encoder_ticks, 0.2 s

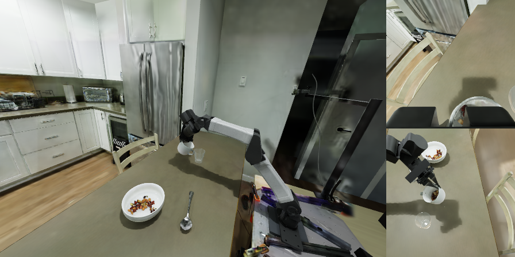R joints 0 135 142 -49 33 51, 598 -65 180, 63 -54 -56, -77 -53 -35, 5. Camera 250 560 532, 38 -86 -34, -90 -43 8
2046,3580,3664,1492,2420,2625,5

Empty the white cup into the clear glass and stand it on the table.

2046,3584,3665,1490,2418,2627,0
